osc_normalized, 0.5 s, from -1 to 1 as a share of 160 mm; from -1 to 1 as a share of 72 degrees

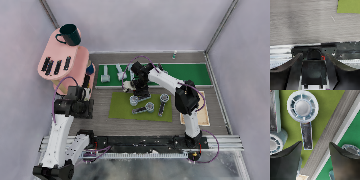R 312 -8 102, -3 30 -95, 94 32 7, 55. L 116 298 185, 34 -2 -94, -5 -100 0, 46. Camera -166 16 966, 49 2 -87, 0 -100 -2

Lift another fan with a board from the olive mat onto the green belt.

[0.005, 0.001, 0.001, 0.005, -0.003, 0.001, -0.27, 0.000, 0.000, 0.000, 0.000, 0.000, 0.000, -0.04]
